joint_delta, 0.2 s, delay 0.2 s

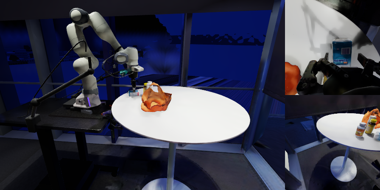R joints -2 -15 14 -163 8 147 -12, 355 60 41, 1 0 -100, -29 96 0, 87. Camera 626 -1136 435, -15 93 -33, 99 16 -1

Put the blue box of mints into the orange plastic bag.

R498534502503484529492500
